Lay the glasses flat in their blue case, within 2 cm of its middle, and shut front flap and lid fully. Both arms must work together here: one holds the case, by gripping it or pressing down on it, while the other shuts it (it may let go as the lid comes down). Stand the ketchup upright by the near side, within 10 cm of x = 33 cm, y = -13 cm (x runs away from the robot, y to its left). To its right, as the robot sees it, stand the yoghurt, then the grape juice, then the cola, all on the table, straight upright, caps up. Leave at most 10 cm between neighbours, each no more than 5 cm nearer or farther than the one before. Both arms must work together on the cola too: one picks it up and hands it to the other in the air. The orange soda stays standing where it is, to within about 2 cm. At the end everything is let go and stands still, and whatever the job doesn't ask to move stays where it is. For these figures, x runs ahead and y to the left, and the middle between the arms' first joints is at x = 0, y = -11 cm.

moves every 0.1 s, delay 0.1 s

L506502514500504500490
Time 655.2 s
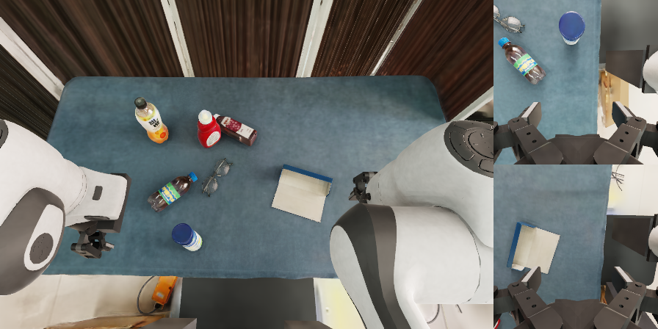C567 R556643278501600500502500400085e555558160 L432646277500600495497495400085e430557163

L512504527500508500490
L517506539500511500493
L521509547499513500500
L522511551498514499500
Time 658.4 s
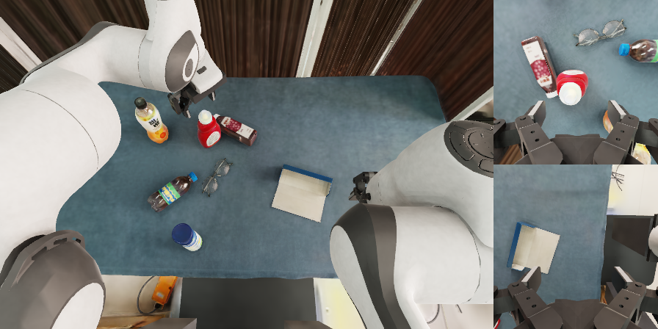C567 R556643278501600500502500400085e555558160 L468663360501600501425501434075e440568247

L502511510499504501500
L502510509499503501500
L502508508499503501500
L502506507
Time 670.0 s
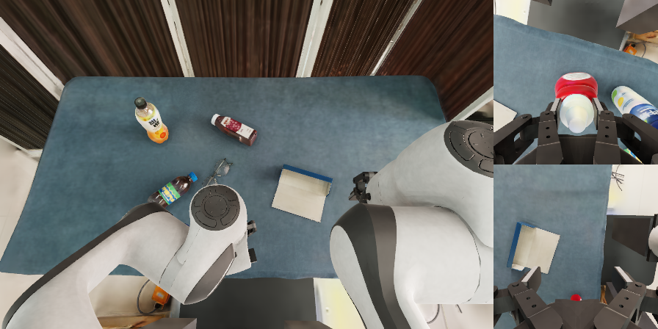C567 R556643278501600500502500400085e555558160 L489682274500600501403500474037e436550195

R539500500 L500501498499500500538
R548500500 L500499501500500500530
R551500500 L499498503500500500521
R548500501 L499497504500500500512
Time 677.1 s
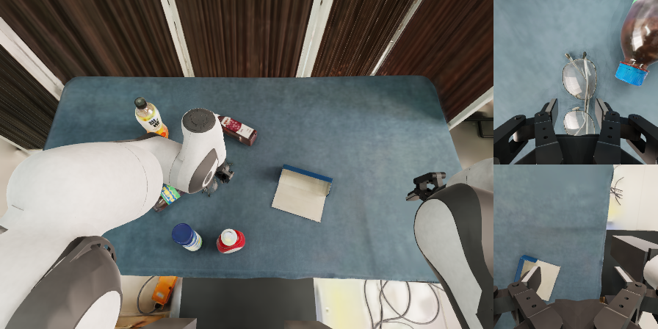C567 R586643277501600500502500400085e555556164 L476710327500600500415500553046e444569248

L498515503
L498514503
L499511503
L499509504
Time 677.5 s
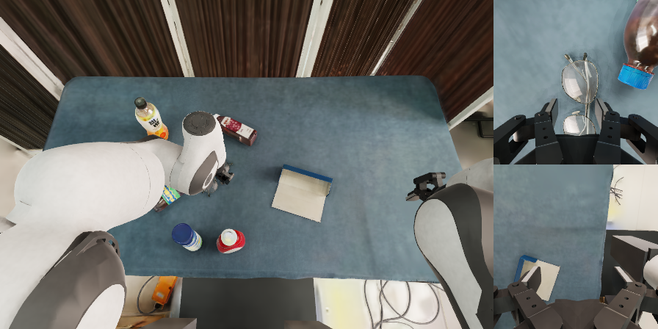C567 R586643277501600500502500400085e555556164 L476713327500600500415500553046e445570249

L499507504
L499506504
L499506504
L499505504
L500504503
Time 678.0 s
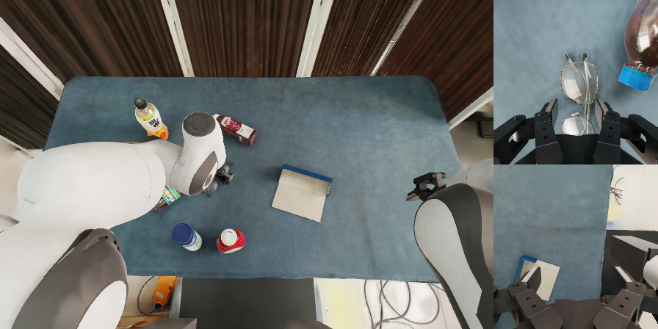C567 R586643277501600500502500400085e555556164 L475714327500600500415500553046e445571250

L500503502
hold
hold
hold
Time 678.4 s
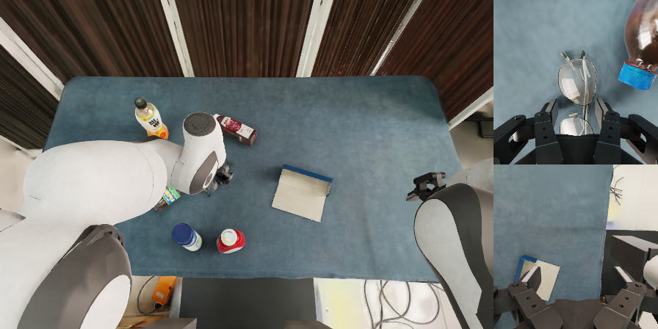C567 R586643277501600500502500400085e555556164 L475715328500600500415500552046e445572251

hold
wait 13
L500499499500500500460
L500499499500500500460
L500499499499500500460
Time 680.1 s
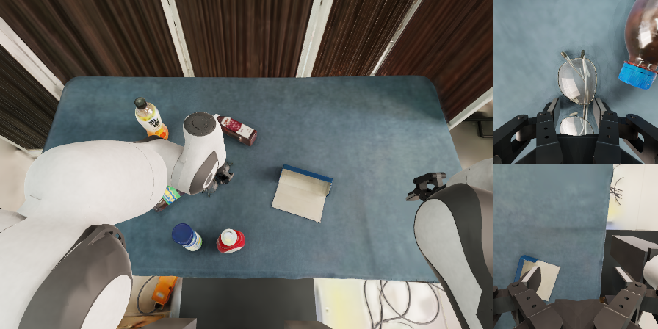C567 R586643277501600500502500400085e555556164 L475715328500600500415500552037e445572251

L501499499499500500468
L501500498499500500473
L501500498499500500473
L501500498499500500473
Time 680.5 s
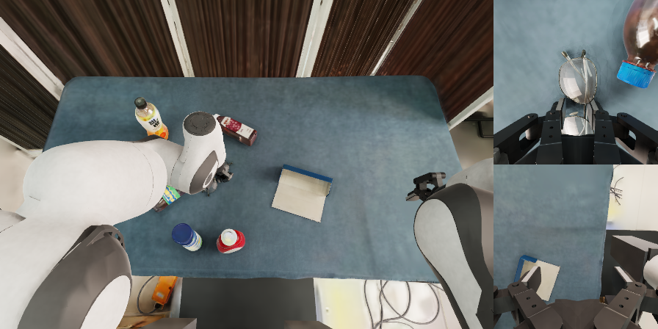C567 R586643277501600500502500400085e555556164 L475715328500600500415500553027e445571251

hold
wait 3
L506481498501496500490
L511462497502492499490
L520460495504485498490
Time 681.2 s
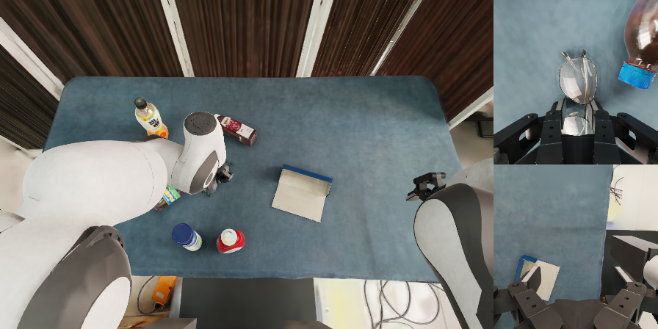C567 R586643277501600500502500400085e555556164 L476714328500600500414500551027e445571250

L526465492505480497490
L530478488506477497490
L530489486505475496490
L530495488506474496490
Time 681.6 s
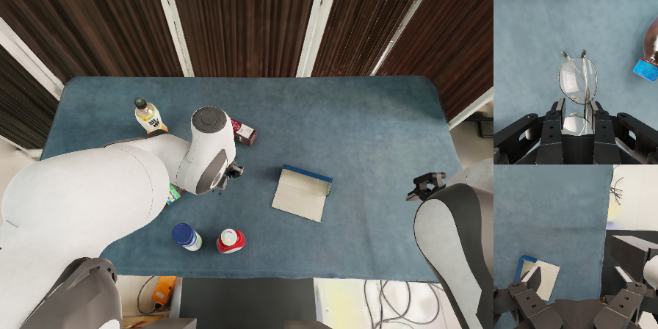C567 R586643277501600500502500400085e555556164 L484704326501600504406500535027e447566243

L529497492507474495490
L528497494508474494490
L528496495508474494490
L527495495508473493490
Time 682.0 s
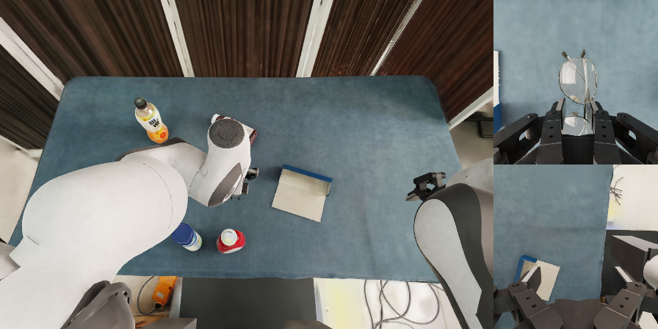C567 R586643277501600500502500400085e555556164 L494703323503599510401502510027e451565240

L528494495508474493490
L528493495507474493490
L528493495507474492490
L528493496507474492490
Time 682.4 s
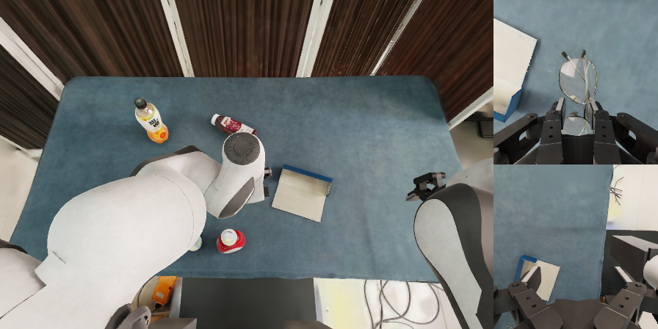C567 R586643277501600500502500400085e555556164 L504702320505599516402508484027e456565237

L528493496507475492490
L528494496507475491490
L529494496507475491490
L529495496507475490490
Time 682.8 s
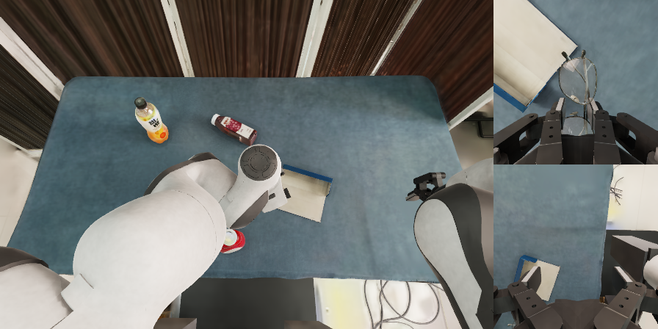C567 R586643277501600500502500400085e555556164 L513700318508597522410516460027e461565234

L529496497507476490490
L529497498507476490490
L529499499507476490490
L530500500507476489490
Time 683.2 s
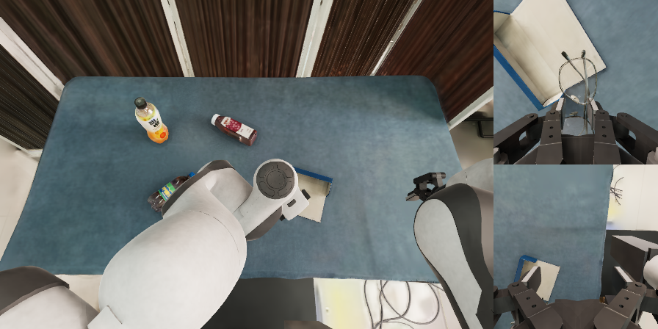C567 R586643277501600500502500400085e555556164 L522698314510595529424526440027e466565229

L531501500507476489490
L531501501506477488490
L532500502506476488490
L533502504506477488490
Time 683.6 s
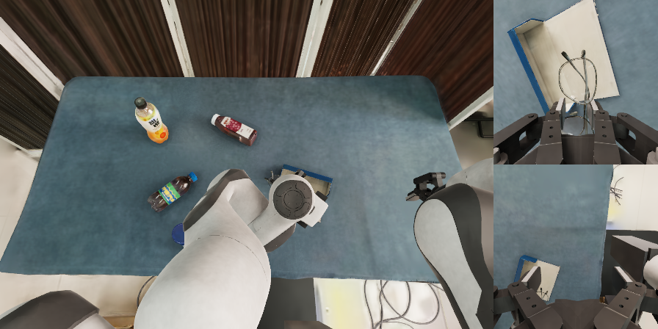C567 R586643277501600500502500400085e555556164 L531697311512593535444535425027e472566223

L532503507506479488490
L527504509506483491490
L519510513506488493490
L513512516505492496490
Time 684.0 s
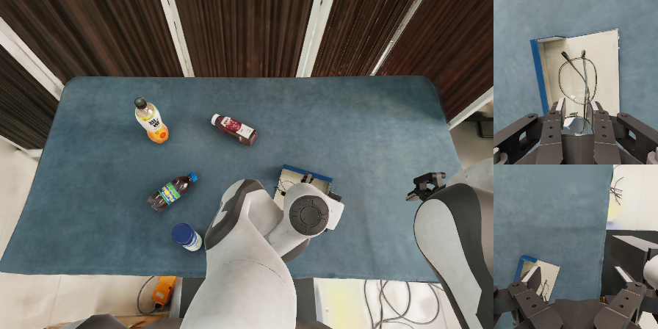C567 R586643277501600500502500400085e555556164 L539697309514591539463542417027e479569218

L509514518505495497490
L507513518504496497490
L508512517504497497490
L508512515504497497490
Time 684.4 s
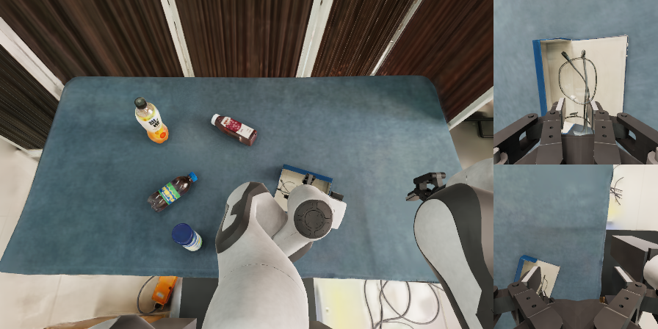C567 R586643277501600500502500400085e555556164 L541700310513590541469543416027e483572218

L509512514504497497490
L509512513503498497490
L508509512503499497490
L507507511503499498490
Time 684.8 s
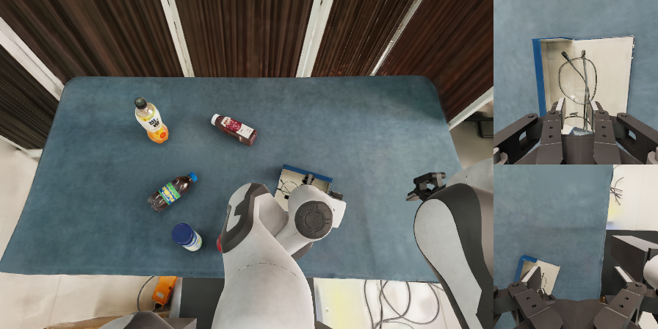C567 R586643277501600500502500400085e555556164 L542702311513590542471544415027e485574219

L506504511503499498490
L505503511503499498490
L505503511503499498490
L505503510503499498490
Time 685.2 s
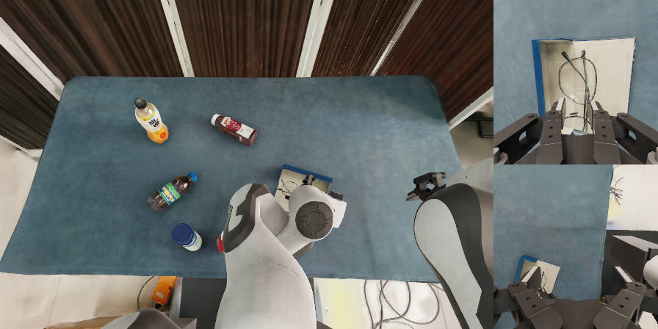C567 R586643277501600500502500400085e555556164 L542703311513589543471545415027e485575219

L504503509
L502503507
L501501505
L500500503
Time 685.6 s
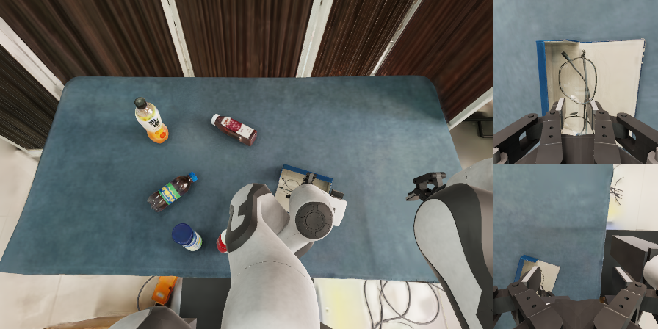C567 R586643277501600500502500400085e555556164 L543704313514588545472547416027e487577219

hold
L500498500
L499498499
L499498498
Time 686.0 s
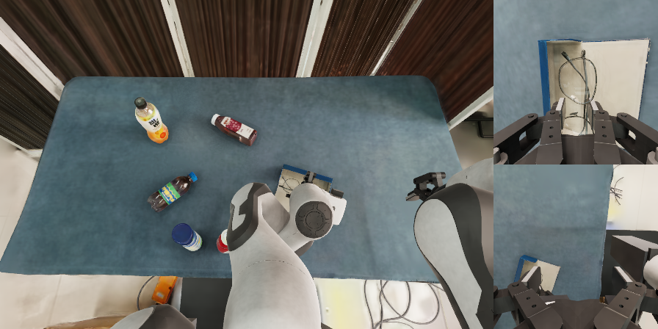C567 R586643277501600500502500400085e555556164 L544704314514588545472547416027e488578220

L499499498
L499499498
L499499498
L499499498
L499499498
L499499498
L499499498
L499499498
L499499498
L499499498
L499499498
L501507503
L503515508
L505521513
L508525518
L510523522
L512519523
R497507505499507501460 L511515519
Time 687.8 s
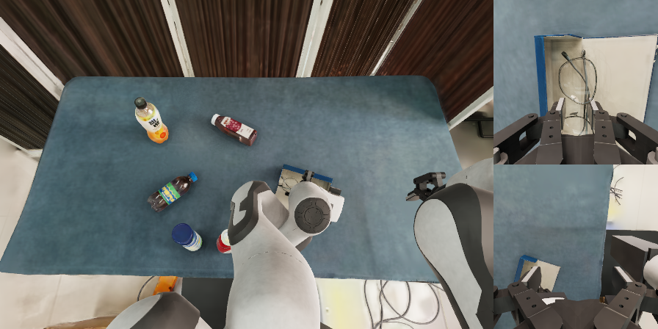C567 R586643277501600500502500400085e555556164 L543708316514589544473546416027e488580222

R495513511497515502460 L510511514
R492520516495521502460 L509509510
R493524520494523501460 L508508507
R494526523494524500469 L507508506500502500514
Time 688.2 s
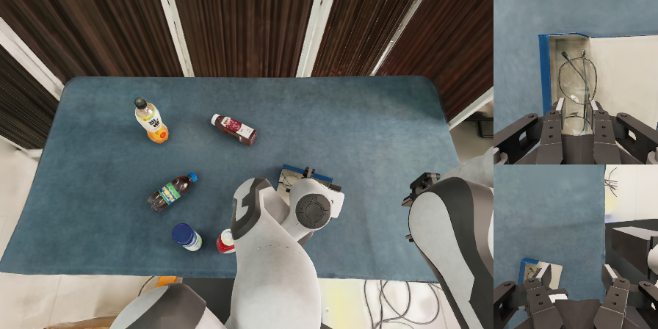C567 R583646279499600497488497401056e555554168 L544709319514588545474547416027e489582224

R496527525494525500479 L506508506500502500511
R497527526495525499489 L505508506500502500511
R498527527495526499500 L503506506
R500524525496523498500 L500490498
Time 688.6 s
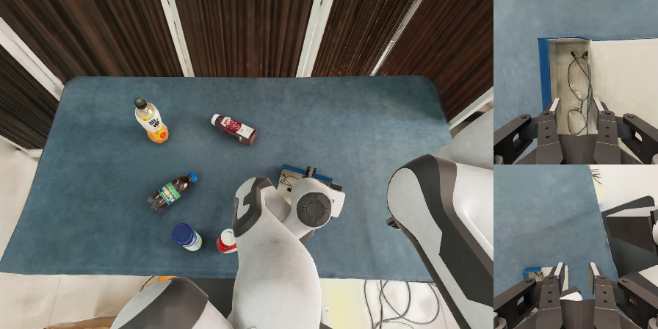C567 R579652283497599489464489407030e556551179 L546711320514588544473547416038e490583226

R501522523496521498500 L497473490
R502520521497519498500 L494460483
R501521522497521498500 L484456479494502495500
R500523523497523498500 L474458475488503491500
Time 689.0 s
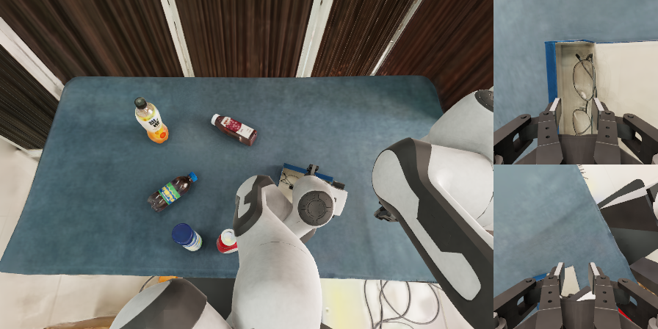C567 R577658288495599484445484418030e556550190 L547707321516588546472548417038e488581226

R499525524496524497500 L465471477483504489462
R502520520497517498500 L465477483486504491462
R502521521497518497500 L466484485487504491466
R504515517499513498500 L475489483489504493476
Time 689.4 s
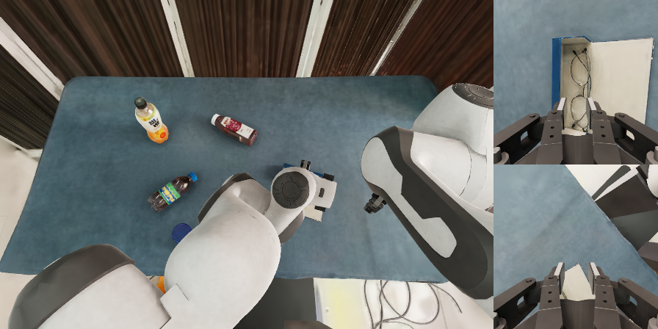C567 R575663292494598479429481432030e557550199 L541700319527590534475541412020e473573235

R502517519498516497500 L479494479488505492485
R503513515499511498500 L483494481490504494494
R502517518498515498500 L479495482488505492500
R500521519497518497500 L475496483485506490500
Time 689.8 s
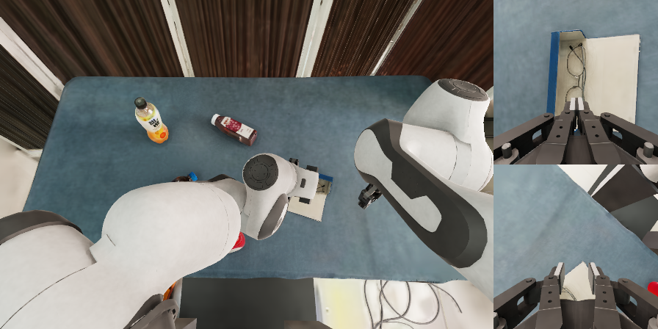C567 R574667295493597476420481443030e558550206 L536699318536590524477534409002e457570244

R499524522496522496500 L472497483483507487500
R498527524495524496500 L469500485482508485499
R497528525494524495500 L469503486482508484499
R497528526494525495500 L473506484481509483499
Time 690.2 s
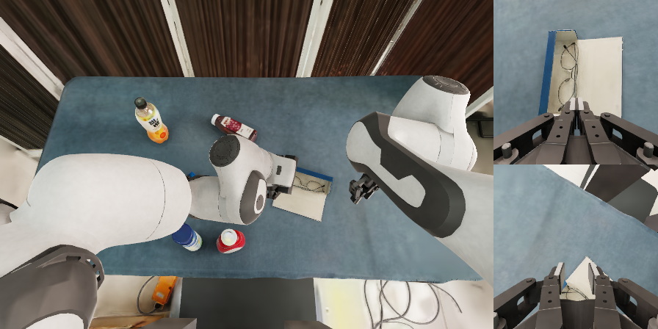C567 R572672299492596472409481462030e559552214 L528696318549587509477523405002e439571251

R497528526493525495500 L478507481481509483499
R496527525493524494500 L482506481481509482499
R496526524492524494500 L485505482481509481499
R495525523492523494500 L488518483483508483499
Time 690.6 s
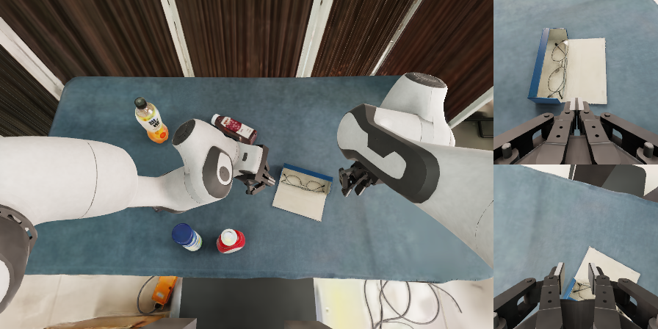C567 R570679305490594468402485487030e560555225 L518696317563578492475510404002e419577256

R494524523492523494500 L492532483485508485499
R497518518494517496500 L499532483489506489499
R497519518493517495500 L506526482492506493499
R497520518493519494500 L509516482495505496499
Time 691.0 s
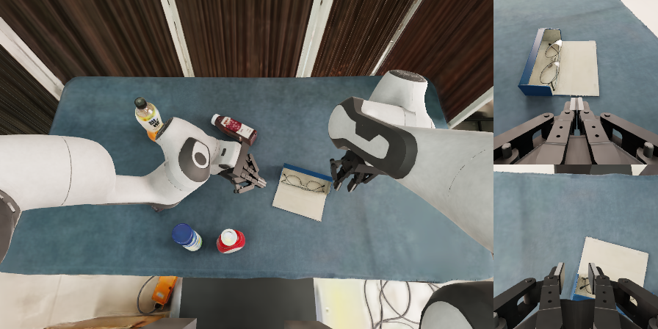C567 R567686310488592463401491509030e561560235 L512702317572566481473503404002e408586261

R499516515495515496500 L508508483497505499499
R501519513496511497500 L505504483498505501499
R503520509497508498500 L504503483498505501499
R504519507497506498500 L504504482498506501499
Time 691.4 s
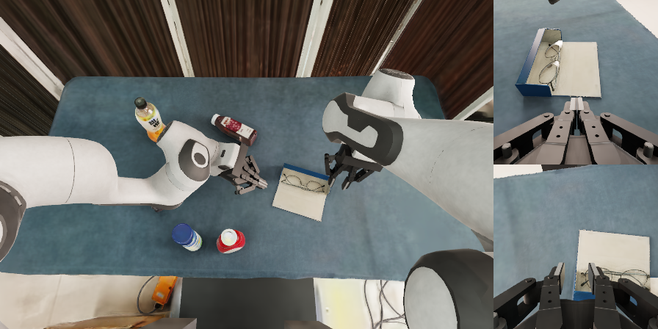C567 R565691314487591460403496523030e561564241 L513704317575564480473502404002e407590263

R505518507498505498500 L503504484499505502499
R505516507499504498500 L501505488499504502499
R505514507500504499500 L498505492500502502499
R505512507500504499500 L496504495
